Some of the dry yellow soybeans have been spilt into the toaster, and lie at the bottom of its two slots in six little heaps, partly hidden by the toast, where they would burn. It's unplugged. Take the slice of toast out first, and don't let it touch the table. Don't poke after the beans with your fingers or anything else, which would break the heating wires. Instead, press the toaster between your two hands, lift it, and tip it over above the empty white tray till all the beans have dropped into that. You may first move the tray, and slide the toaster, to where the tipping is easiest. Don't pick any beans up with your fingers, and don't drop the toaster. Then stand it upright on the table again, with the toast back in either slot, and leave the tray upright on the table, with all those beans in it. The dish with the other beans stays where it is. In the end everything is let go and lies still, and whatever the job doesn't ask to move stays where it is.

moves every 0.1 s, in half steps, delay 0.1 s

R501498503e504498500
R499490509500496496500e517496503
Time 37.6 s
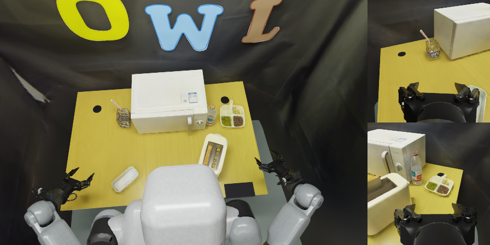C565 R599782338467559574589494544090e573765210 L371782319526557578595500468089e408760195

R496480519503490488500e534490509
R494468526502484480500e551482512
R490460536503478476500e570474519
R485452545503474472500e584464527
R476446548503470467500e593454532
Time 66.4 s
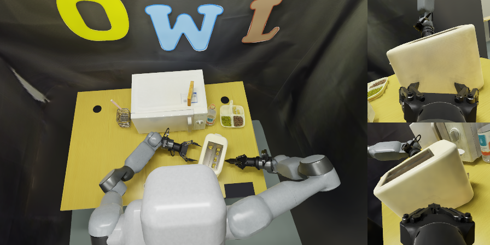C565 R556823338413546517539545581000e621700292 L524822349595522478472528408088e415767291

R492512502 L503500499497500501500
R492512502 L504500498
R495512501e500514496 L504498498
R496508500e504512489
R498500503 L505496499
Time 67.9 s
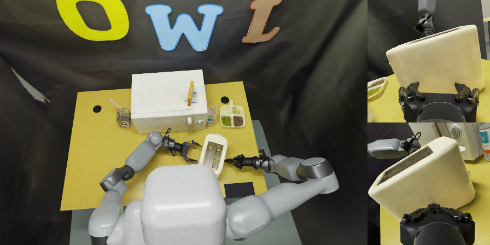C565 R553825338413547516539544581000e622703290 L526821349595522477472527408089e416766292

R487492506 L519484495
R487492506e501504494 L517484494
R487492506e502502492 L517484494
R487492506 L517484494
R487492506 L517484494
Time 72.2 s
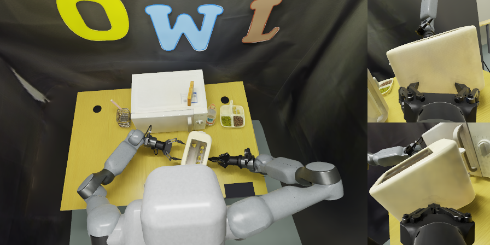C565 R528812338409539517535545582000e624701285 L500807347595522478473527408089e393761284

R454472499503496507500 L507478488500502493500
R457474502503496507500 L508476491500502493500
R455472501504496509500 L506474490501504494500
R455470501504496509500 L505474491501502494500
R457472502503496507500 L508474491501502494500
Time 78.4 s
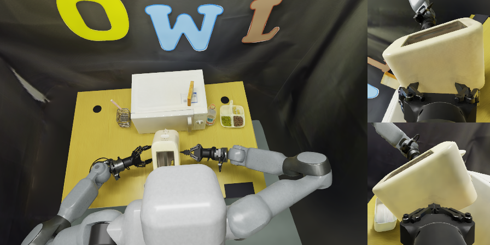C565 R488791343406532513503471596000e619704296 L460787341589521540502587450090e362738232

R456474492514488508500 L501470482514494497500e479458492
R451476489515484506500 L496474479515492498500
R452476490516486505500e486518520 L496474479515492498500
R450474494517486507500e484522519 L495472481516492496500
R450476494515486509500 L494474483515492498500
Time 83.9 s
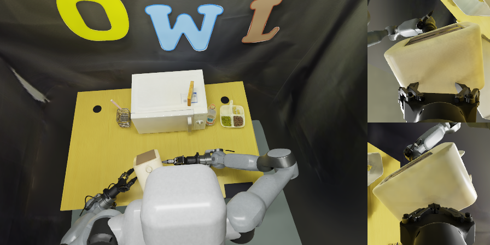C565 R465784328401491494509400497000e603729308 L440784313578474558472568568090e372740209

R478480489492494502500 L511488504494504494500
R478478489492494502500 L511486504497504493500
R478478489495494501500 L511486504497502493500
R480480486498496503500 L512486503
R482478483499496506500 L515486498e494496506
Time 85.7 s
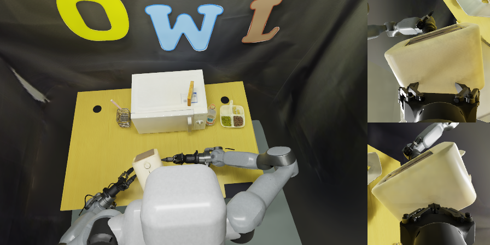C565 R464783330400494495506400503000e602727309 L440784316576476560474574563090e370739210

R479486488488494500500 L511488509492502493500
R475488499479494497500 L507490520484502488500
R475482495484494500500 L508486514490502489500
R474484496485494498500 L508490514487502490500
R472492500479494497500 L507494520482500487500
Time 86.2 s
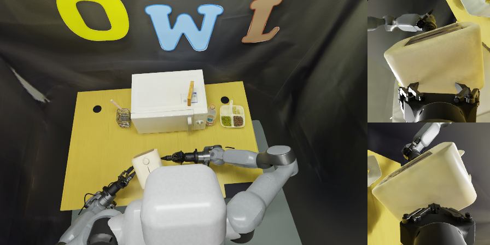C565 R463785333400498496502401515000e602726310 L438785319575478563478581555090e369738210

R470490503477496496500 L507494520480500486500
R470492503477496496500 L508498518479502488500
R472492500477494496500e477482531 L508498518479502488500
R472494500477494496500e472480535 L510498518480500486500
R471492502476494493500 L509498520476500486500
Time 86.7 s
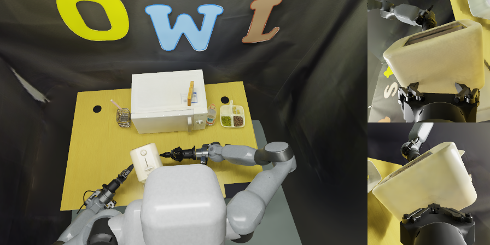C565 R461789339400505497494407535000e600724314 L436787325571484569485592537090e367736212

R472490504472494493500 L508496521474500485500
R473482498479494497500 L512488514484502488500
R480474498480496498500 L519480511482504487500
R487468499474496494500 L523472516476504486500
R489464496479496497500e493460519 L524468514481504489500
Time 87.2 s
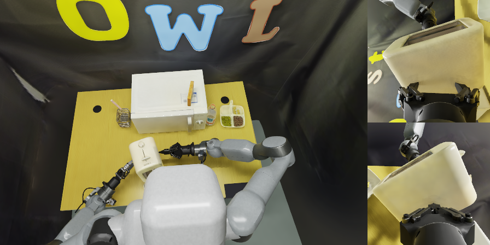C565 R460791344401513496486418555000e597719318 L434789331568493573494599515090e365733213

R498462492480500498500e503460511 L537468508484506488500
R506470485477500496500 L544472505479506488500
R507468483479500497500 L545472503481508489500
R508468486480502498500 L548472501483510490500
R512472484480502498500 L548474501483510490500
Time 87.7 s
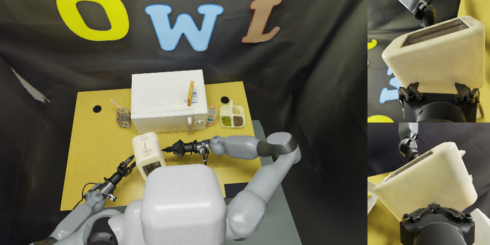C565 R464789345402520497484431571000e600710319 L438786335568503573501600495090e361727215

R513472482480502498500 L551474500483510490500
R507472483486500501500 L547474500487508490500
R508472486487500502500e522494478 L547474500489510491500
R511474486483502501500e525498473 L551476500487512490500
R513474489483504501500 L553474501487512490500
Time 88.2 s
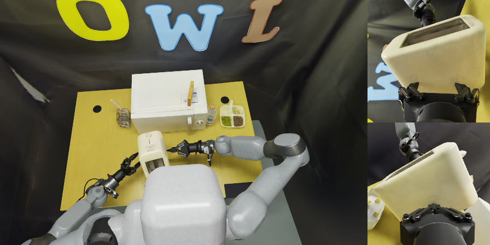C565 R471789345403526498483444581000e604705315 L444786336571511569505598479090e359725218

R511476490486504501500 L552474498489512491500
R512476488486502501500 L553476497489514491500
R513478487485502502500 L555476498487516490500
R512478488486504503500e524502472 L554476499488516488500
R510478487486502503500e524506468 L552476498488516488500
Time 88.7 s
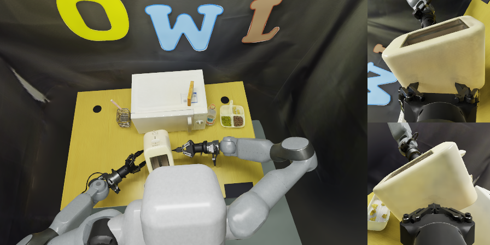C565 R478790345404529500487455589000e609703310 L450786338576517563507594466090e358726222

R510478487486502503500 L552478498488516488500
R507480483486502503500 L549480499490516489500
R507480483486502503500 L549480499490514489500
R506480482486502503500 L549482499488514488500
R507480483486502503500e517504475 L550482497488514488500
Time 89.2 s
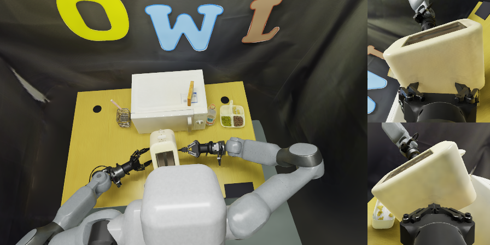C565 R485791345405531503492467594000e614703304 L458787339583521552507588454090e359732227

R507482483486500503500e516508472 L550482497488514488500
R506482485485502505500 L550482497488514488500
R505482487485502505500 L549480499490514489500e506520534
R507484488486502503500 L550480497490514489500e506520534
R507488488488502505500 L552482494488514488500
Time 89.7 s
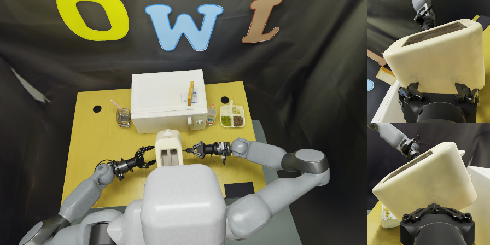C565 R493792344406533503497482598000e618703297 L465789341588524541506581441090e361738234

R508488491488502505500 L554484495487514487500
R506488490486502503500 L552484494488514488500
R506488490486502503500e507506483 L551484496488514488500
R506488490485502505500e507508483 L551484496487514487500
R506490494485504505500 L553484497487514487500
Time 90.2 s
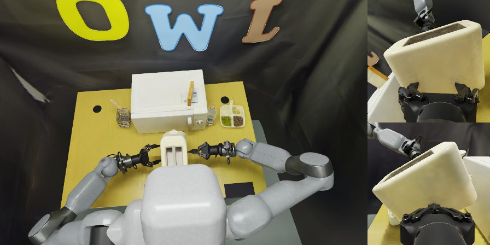C565 R499795344407535504502494600000e620703294 L471791342591526531503572431090e363743241

R504492493485502505500 L551484496488514488500
R502492492485502505500 L551486496487512487500
R503494490485502505500 L550490495484512488500
R503494488483502506500 L552492494484512488500
R499494490485502505500 L549492496486512489500
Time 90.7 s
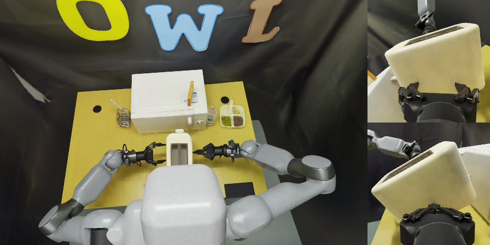C565 R506798343407536504508510599000e621703291 L478794343595526519499560420090e368750250

R496498491485500505500 L547494495486510489500
R494498490483500506500 L545496494483510490500
R494502490482500508500 L546500493481512489500
R489498491486498508500 L541496494486510489500
R486502492487498506500 L536500494487508490500
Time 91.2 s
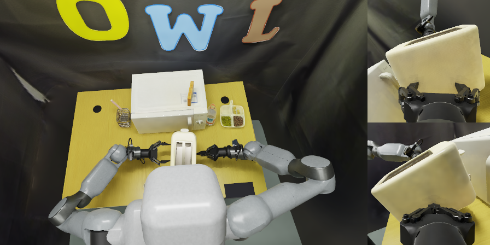C565 R512802342407536503513526596000e621704291 L483798344597525508495547412090e373754258

R482504492485498505500 L533504492485506491500
R483508490484498507500 L535508493483506490500
R482508492484496507500 L535508493483506490500e534528518
R479510492487496506500 L532510493486506492500e534526513
R475510495491496507500 L526508495489504491500
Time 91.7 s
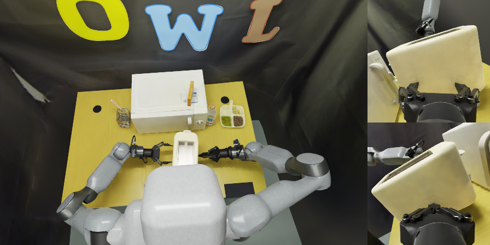C565 R514808341406535499514539591000e619707295 L486804344597523501493534406090e378758263

R471510494491496507500 L526510492491504492500
R473510495491496507500 L527508493492504490500
R473512495496496507500 L527508493496504491500
R473512495499496506500 L526508495500502493500
R471512494500496507500 L525510494501502494500
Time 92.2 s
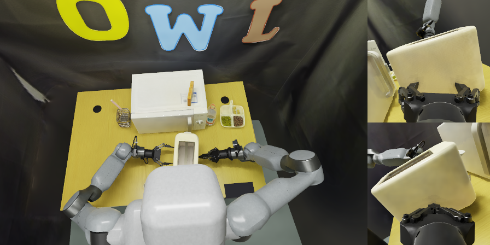C565 R515816341406535497514545588000e616711299 L486811344598521499493527404090e383761265

R471510494500496507500 L524510495501502494500e527522497
R471510494500496507500 L525510496501502494500e530522497
R470506496501496505500 L525506496501502494500
R469500498501496505500 L523498497501502494500
R469494498500496507500 L524494498500502493500
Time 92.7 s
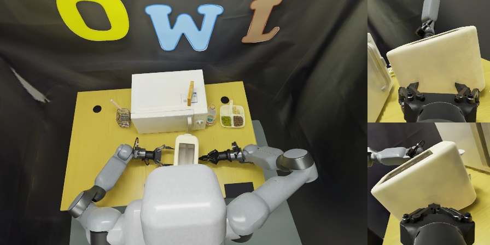C565 R515823340406535497514545588000e613715302 L486818344598522498492527404090e386764265

R472492497500496507500 L523494497501502494500
R473492498501496505500 L521494496501500494500
R478492498 L517492499e516512493
R482492499501498505500 L513492498500500496500e516512493
R485492498501498503500 L510490499
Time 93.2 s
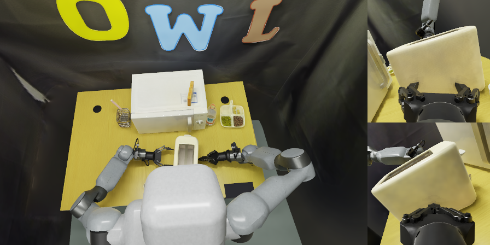C565 R514825340406535497514546588000e611717303 L486821344598522498492527404090e388765265

R488494497 L507492500
R497492498 L500492500501500498500
R507492497500500500500 L493492500
R514486497500500500514 L485486502
R523482497500500500508 L479484504499500502500
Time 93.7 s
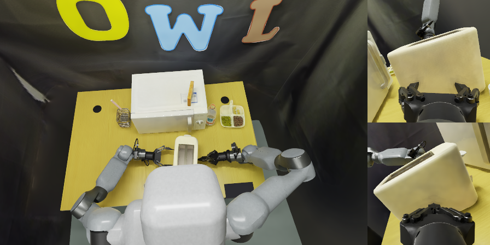C565 R515824339406534496513546588001e612716303 L485820344598521498493527404089e388766265

R527482497498500499506 L477482507e495500492
R522486499 L484482507e501504494
R516482500501500498526 L489484510
R513476498501500498526 L492482509
R514472499500500500519 L491478515
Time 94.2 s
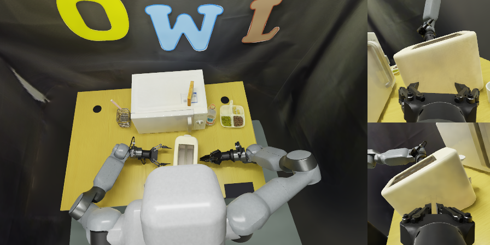C565 R519820339406534496513546588013e615713300 L481817345598522498492527404089e387765264

R516472500500500500505 L487476518
R514472499 L488476516
R513472498 L488478516
R512470500502500501537 L493476517
R512470500500500500537 L493476519
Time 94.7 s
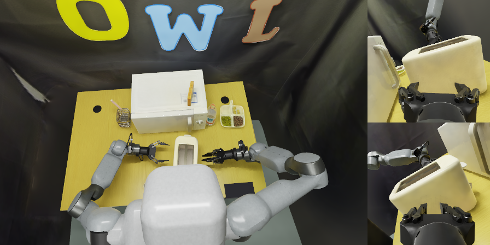C565 R522812339406534496513546588037e618708295 L479812349598522498492527404089e386764266

R510470499500500500527 L493474519
R509468501503500499508 L492476521
R509470501 L492478521
R510468503 L492478521
R509470501 L493478519
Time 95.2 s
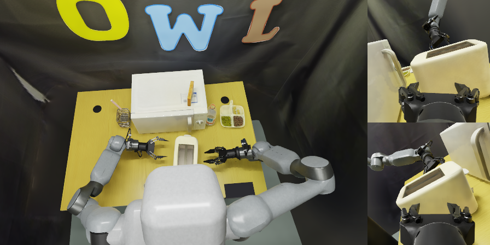C565 R524805338406535496514546588069e621704290 L477807354598522498492527404089e386762270

R509468501500500500521 L493478519e489484519
R509468501500500500521 L492478521e488482521
R510468503502500501515 L490482520
R508472502 L493484517
R505484503 L495490509
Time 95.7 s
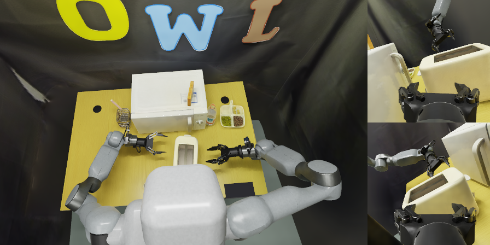C565 R526799338406534496513546588089e624702286 L476802358598522498492527404089e384760273

R502492501 L498496503
hold
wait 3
R493496503504494498500e498500508
R475484515515480498500e488498532
R450464533533462496500e473492565
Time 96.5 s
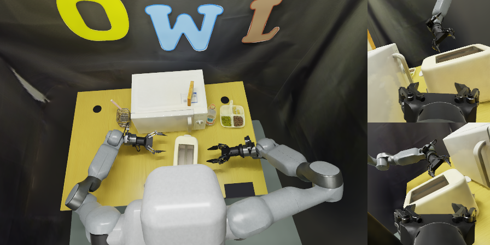C565 R526797338406535496513545588089e624701284 L475801359598522498492527404089e384759274

R430450551550444490500e455480596
R421436567563428484500e436462616
R423424582572418477500e416438627
R431412601580412471500e398410625
R443398620583410461500e381384611
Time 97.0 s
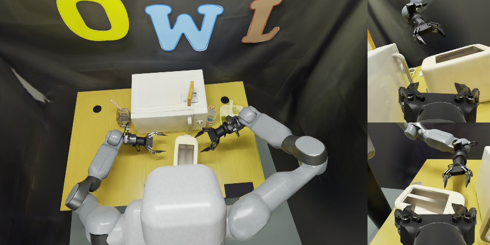C565 R512784352425558467460500592089e610691308 L475801359598522498492527404089e384759274

R455378634586414453500e369366587
R463356645584422448500e366354558
R468338644582432444500e366356530
R471328632574442446500e375368507
R472334606561454452500e391388491
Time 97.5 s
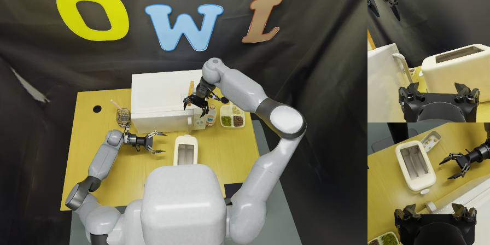C565 R506753386481598491407485535089e582662324 L475801359598522498492527404089e384759274

R475362578547470463500e414416484
R481412544529482478500e448448486
R488462516512492491500e476478493
R497492505
hold
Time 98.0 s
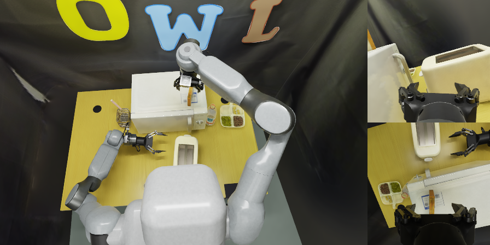C565 R502729400502598518401500514089e567646322 L475801359598522498492527404089e384759274

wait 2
R500512507500500500495
R503522514500500500495
R505538519498500499486e482500508
R504546525498500499489e476502509
R507550527499502497482
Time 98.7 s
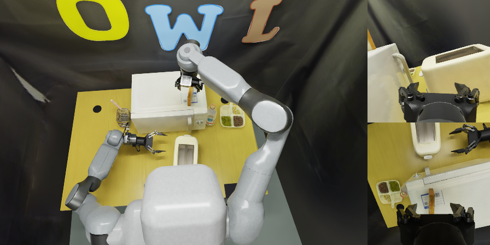C565 R502733403502598518401499514082e565646323 L475801359598522498492527404089e384759274

R506552529500500500487
R504556528498500499481
R506556529498500499487
R504554528500500500483
R504552525499500502489
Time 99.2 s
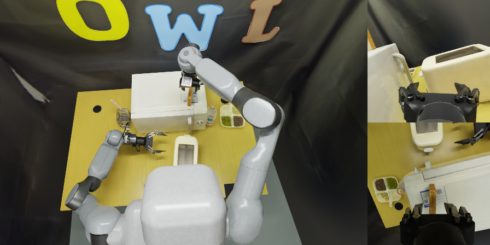C565 R504746411503598518401500514053e561652328 L475801359598522498492527404089e384759274

R504546521497500501490
R503540518498500499494
R502528513
R500520507
R500510504500500500460
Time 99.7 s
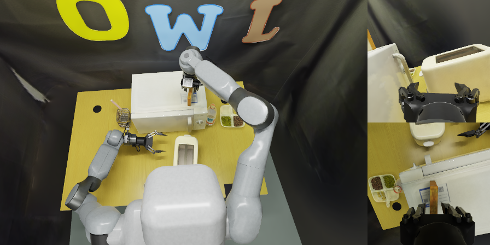C565 R505754416503598518401500514041e559657331 L475801359598522498492527404089e384759274

R499506502500500500460e504512505
R498504499500500500471e505510503
R498504499499500502490
R500502500499500502489
R500502500499500502489
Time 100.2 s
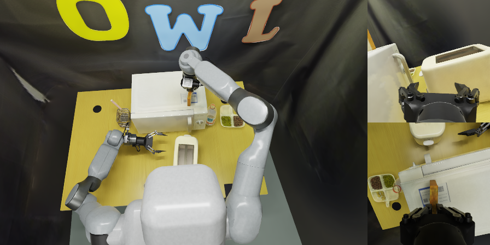C565 R505755416503598518401501514012e560659332 L475801359598522498492527404089e384759274

R501490498
R499478497
R497472486
R494470478
R491480460
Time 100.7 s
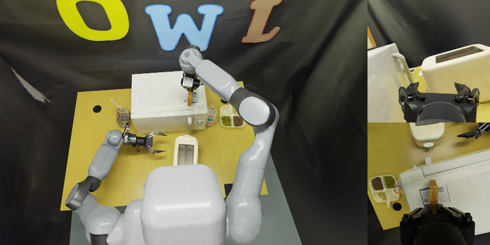C565 R505752414503598517401500514012e561657331 L475801359598522498492527404089e384759274

R489488447500498500490
R488496437
R490496438
R488498437500496500490
R487496439
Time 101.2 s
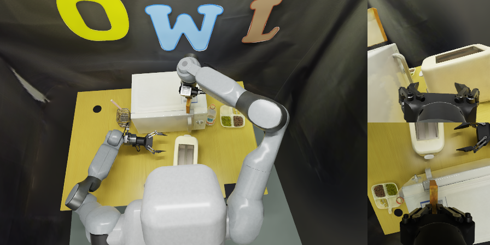C565 R503751403503598517401501514012e566652327 L475801359598522498492527404089e384759274

R487498439
R487496439502496501490
R488498437e511470474
R490498438e508468475
R494498440500498500490
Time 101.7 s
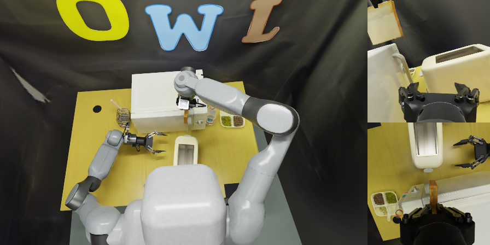C565 R499751386502598518401500511012e570647321 L475801359598522498492527404089e384759274

R490502438
R491508441500496500490
R488514442
R490522443
R490526446
